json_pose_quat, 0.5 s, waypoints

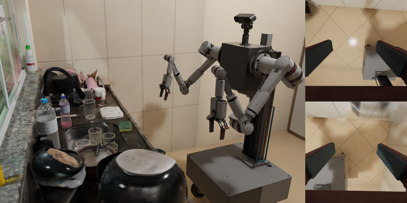R 444 -411 41, 23 0 -97, -1 -100 0, 78. L 524 414 126, -1 2 -100, 1 -100 -2, 78. Base. Head 0 26. Camera 1253 1372 730, -35 -87 -34, -93 38 0
{"right": {"position": [0.444, -0.411, 0.041], "rotation": [0.000, 0.994, -0.004, 0.113], "gripper": 0.078}, "left": {"position": [0.524, 0.414, 0.126], "rotation": [0.011, -1.000, -0.006, 0.004], "gripper": 0.078}, "base": [0.000, 0.000, 0.000], "head": [0.000, 0.459]}

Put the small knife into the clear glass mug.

{"right": {"position": [0.444, -0.411, 0.161], "rotation": [0.000, 0.993, -0.003, 0.114]}, "left": {"position": [0.524, 0.415, 0.246], "rotation": [0.012, -1.000, -0.008, 0.004]}}
